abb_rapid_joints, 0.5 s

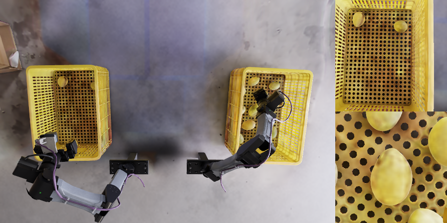R joints -39 136 83 -15 6 15, 368 -537 121, 22 -32 -92, -83 -56 0, 78. L joints 58 91 109 -88 24 51, 227 444 505, 51 5 -86, 5 -100 -2, 93. Camera 489 -1 1500, -14 0 -99, 0 -100 0
T_ROB_R: MoveAbsJ [-39.4,136.4,82.8,-14.7,6.1,15.0], vmax, fine, tool0;
T_ROB_R: g_MoveTo 77.8;
T_ROB_L: MoveAbsJ [57.9,91.5,109.4,-87.9,23.9,50.7], vmax, fine, tool0;
T_ROB_L: g_MoveTo 93.0;

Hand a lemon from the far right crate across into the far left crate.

T_ROB_R: MoveAbsJ [-39.4,137.1,83.1,-13.4,6.8,15.6], vmax, fine, tool0;
T_ROB_R: g_MoveTo 76.9;
